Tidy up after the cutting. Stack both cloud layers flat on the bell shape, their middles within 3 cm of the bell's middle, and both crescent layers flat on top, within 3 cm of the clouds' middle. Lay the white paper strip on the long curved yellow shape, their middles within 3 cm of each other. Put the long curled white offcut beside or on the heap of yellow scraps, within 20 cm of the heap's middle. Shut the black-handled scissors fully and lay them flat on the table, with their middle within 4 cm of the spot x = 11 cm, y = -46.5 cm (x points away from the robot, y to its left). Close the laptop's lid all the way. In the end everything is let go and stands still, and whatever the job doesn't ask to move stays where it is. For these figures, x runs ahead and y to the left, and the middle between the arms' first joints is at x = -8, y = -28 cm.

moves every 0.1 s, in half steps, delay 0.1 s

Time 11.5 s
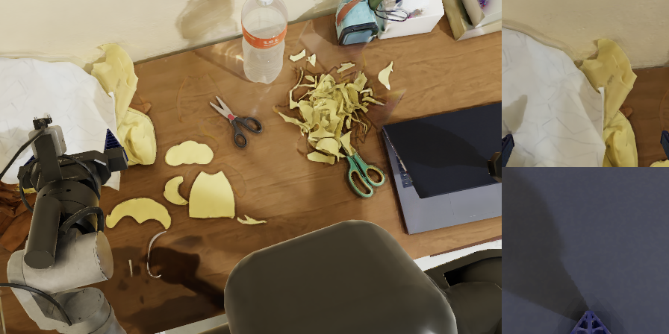C580 R621768298496597523599500517000e626683223 L424727307484560579598500520104e451720202

R507584456
R504574470
R502568478e488518498
R501550486e493512503
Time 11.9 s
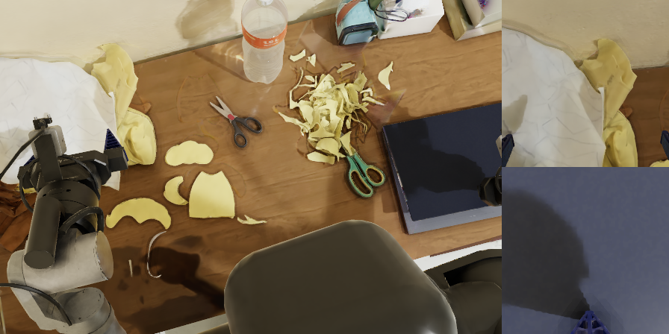C580 R622783291496597523599500516000e622687219 L424727307484560579598500520104e451720202

R500536490
R499518496
R498506498
hold
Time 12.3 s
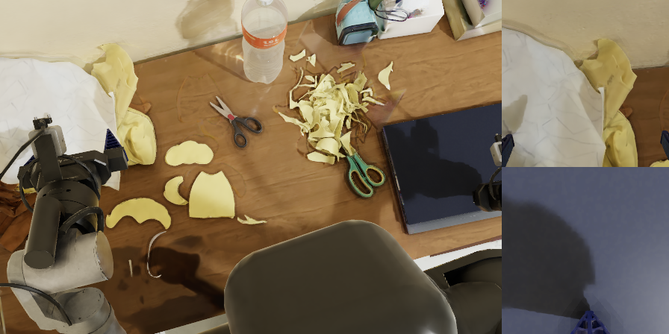C580 R623788290496597522599500516000e621689219 L424727307484560579598500520104e451720202

hold
R498502500
R500504500
R500506500
R500506500
R498504500
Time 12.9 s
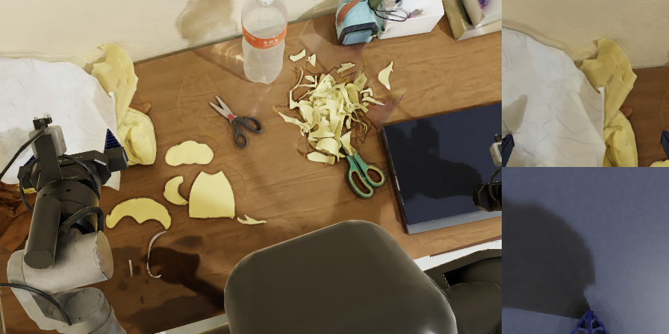C580 R623788290496597522599500516000e621689219 L424727307484560579598500520104e451720202

R498504500
R498506500
R500506500
R500500500
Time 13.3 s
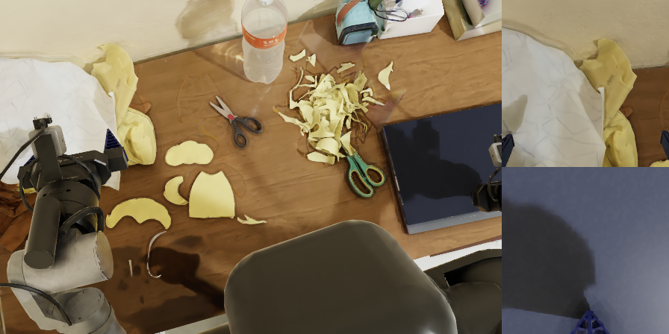C580 R622789290496597522599500516000e621690219 L424727307484560579598500520104e451720202

hold
R500498500
R500496498
hold
hold
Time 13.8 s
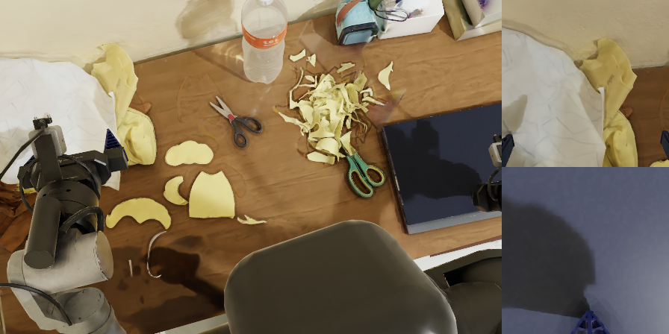C580 R622789290496597522599500517000e621689219 L424727307484560579598500520104e451720202

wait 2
R500480498
R500460498
R481444502500496500500
R462438505500494500500
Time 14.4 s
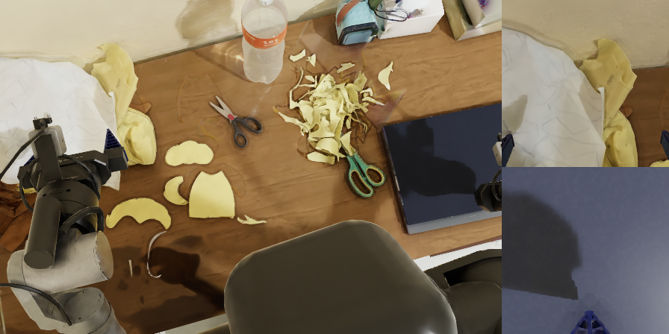C580 R621782289496598522599500517000e622687219 L424727307484560579598500520104e451720202

R420456514500488498500
R386478520500484498500
R361488523500480502500
R363490523500480502500
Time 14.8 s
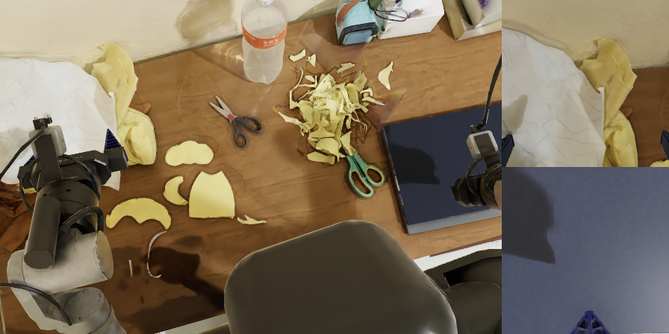C580 R602776292495598521597499525000e621689222 L424727307484560579598500520104e451720202

R361490529500480502500
R361490531500480502500
R364490536500480500514
R366492538500480500510
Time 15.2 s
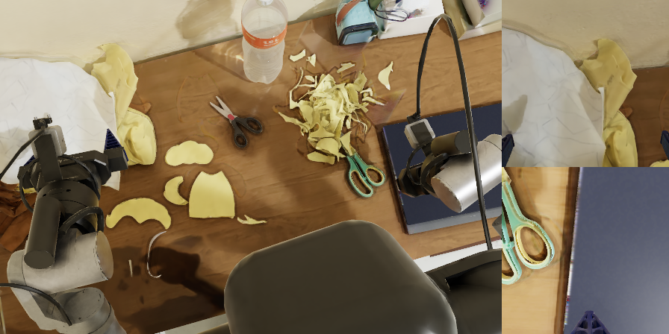C580 R575774298493598519593499538002e614699237 L424727307484560579598500520104e451720202

R366494546500480502522
R370496549500480502515e433532607
R371496551500482500523e427520610
R375498552500482498516
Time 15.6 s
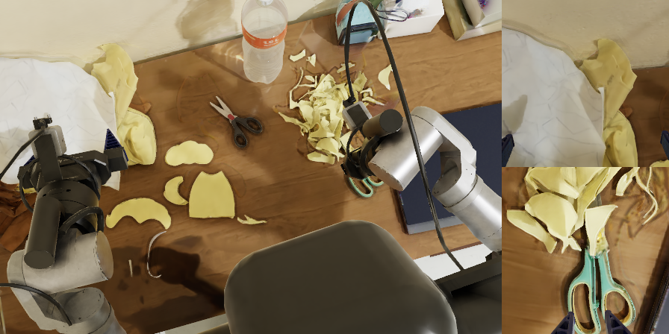C580 R549773307490598517587500550030e600707256 L424727307484560579598500520104e451720202

R375498552500480500523
R375498552498480500516
R377498552498482498523e399482585
R377498554498482498516e396472581
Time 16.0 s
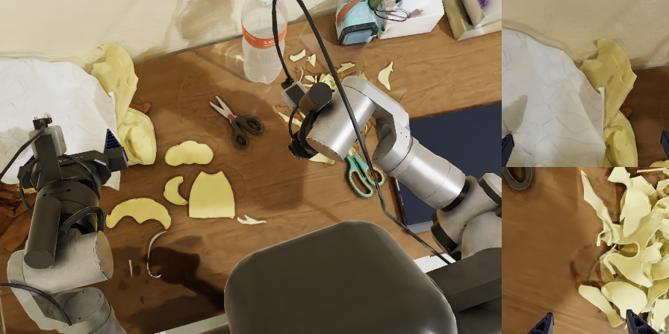C580 R526773316489598515580500559055e583708271 L424727307484560579598500520104e451720202

R381498553500482498523
R384498550500484500515
R404498542500486500517
R423498535498488498510
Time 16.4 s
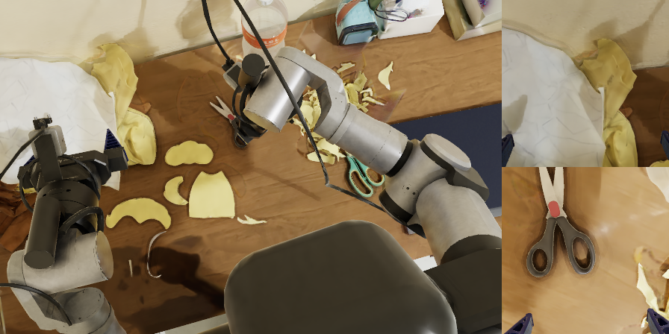C580 R502772326487598513573500569081e562702284 L424727307484560579598500520104e451720202

R450500523498492498509e446460526
R466498516e469470520
R490500510
R495500503
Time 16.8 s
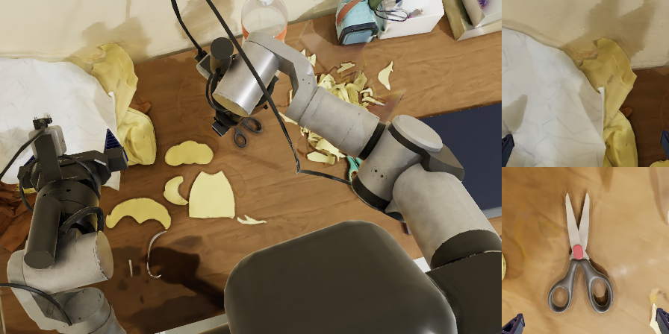C580 R493772331488599512569500572091e551696288 L424727307484560579598500520104e451720202

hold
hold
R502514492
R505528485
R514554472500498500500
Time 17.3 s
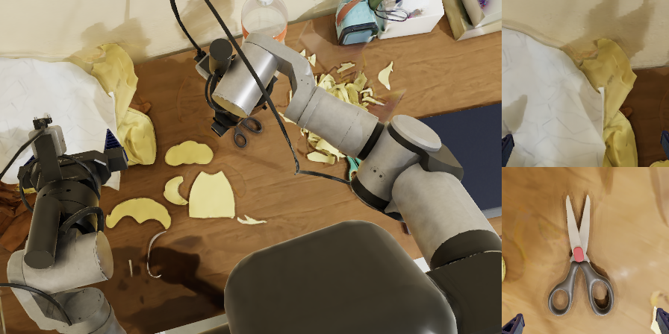C580 R493775330488599512569500572091e552697287 L424727307484560579598500520104e451720202

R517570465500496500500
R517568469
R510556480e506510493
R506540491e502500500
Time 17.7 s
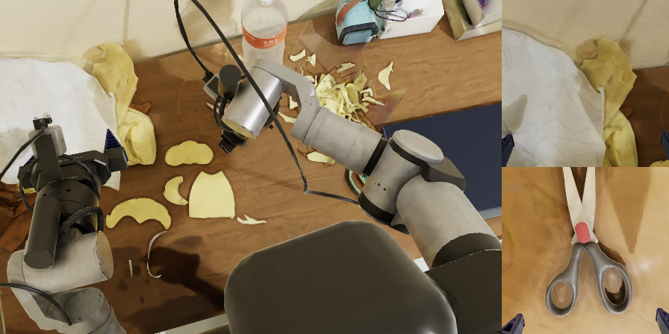C580 R496786324487598512568500573091e554701284 L424727307484560579598500520104e451720202

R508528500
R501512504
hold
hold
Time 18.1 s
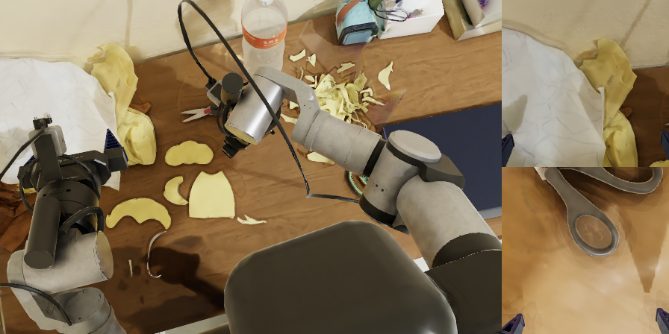C580 R497791324488599512568500573091e554701284 L424727307484560579598500520104e451720202

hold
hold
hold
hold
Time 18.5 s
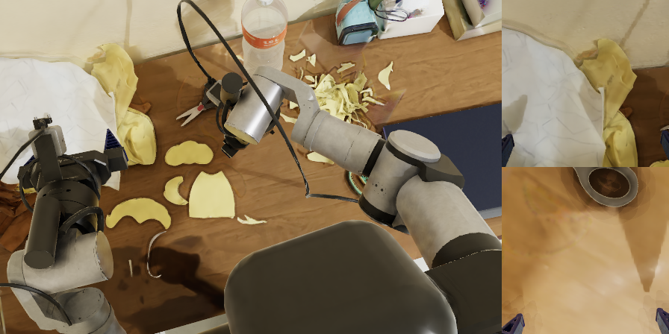C580 R496791324487599512568500573091e553701284 L424727307484560579598500520104e451720202

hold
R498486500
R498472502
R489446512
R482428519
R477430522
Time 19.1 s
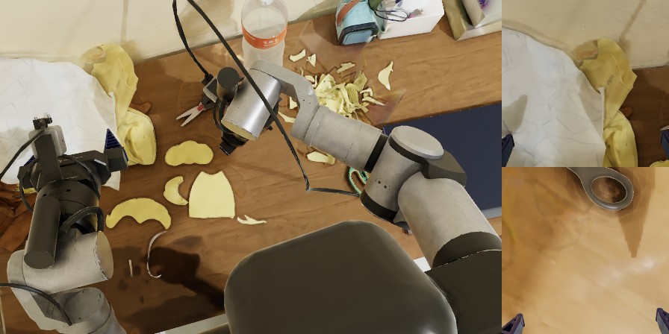C580 R495784325488599511568500574091e554699286 L424727307484560579598500520104e451720202

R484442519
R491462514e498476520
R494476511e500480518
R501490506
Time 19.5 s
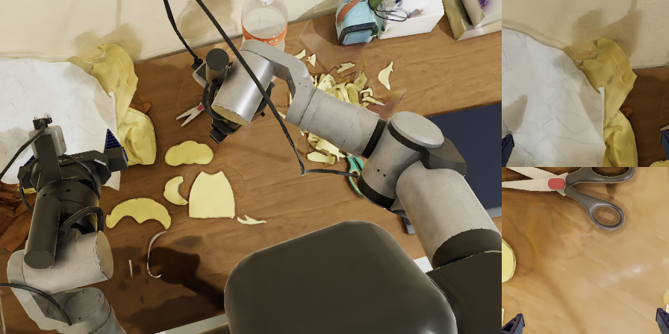C580 R491773328487598511568500573091e552695290 L424727307484560579598500520104e451720202

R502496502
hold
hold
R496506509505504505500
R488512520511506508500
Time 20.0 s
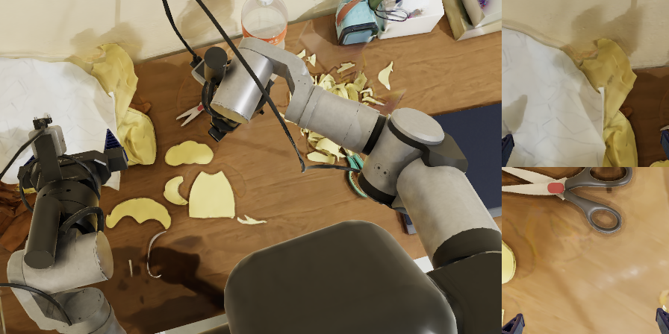C580 R491773329486598513568500573091e553694290 L424727307484560579598500520104e451720202

R474526538523512519490
R461534553531518527490
R458540555535520530485
R455540558534520532490
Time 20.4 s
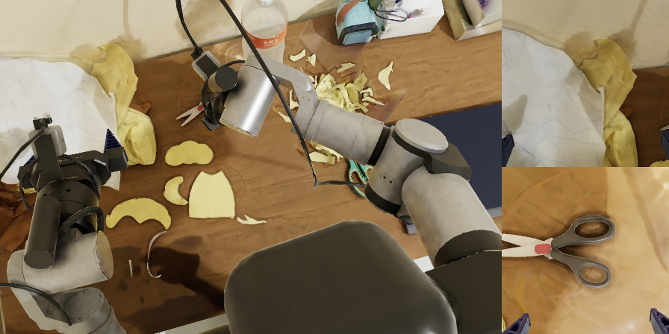C580 R484777339474591533576498565081e555698287 L424727307484560579598500520104e451720202

R464540546529516526489
R474538538524514521493
R481536523515510515494e478508485
R491538513509506508500e475498493
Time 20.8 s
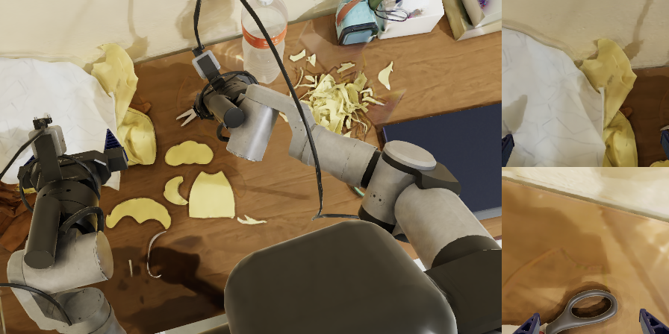C580 R476784349463576554583500556068e553704280 L424727307484560579598500520104e451720202

R498530512506502501500
R500526502
R504514503
R502506500
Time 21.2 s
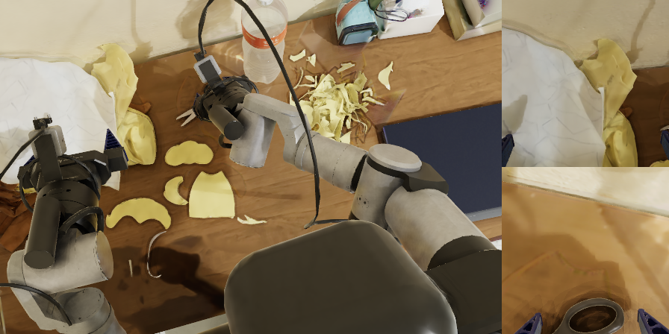C580 R476790350463573557584500555067e548703279 L424727307484560579598500520104e451720202

hold
hold
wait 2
R500504502
R500508502
